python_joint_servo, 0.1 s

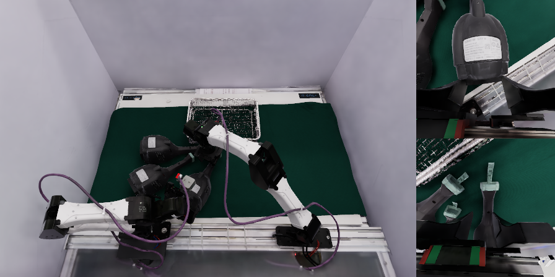R joints 53 139 125 -74 12 76, 293 69 45, 20 -10 -98, -41 -91 1, 51. L joints -81 36 22 -41 -28 -46, 87 140 69, 56 -43 -71, -47 -87 15, 86. Camera -172 13 964, 54 6 -84, 5 -100 -4
right.servo_j([0.917, 2.418, 2.181, -1.285, 0.216, 1.332])
right.gripper.move(0.051)
left.servo_j([-1.406, 0.634, 0.391, -0.708, -0.497, -0.805])
left.gripper.move(0.086)

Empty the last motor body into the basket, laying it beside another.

right.servo_j([0.882, 2.396, 2.269, -1.406, 0.320, 1.302])
left.servo_j([-1.405, 0.648, 0.390, -0.791, -0.494, -0.792])
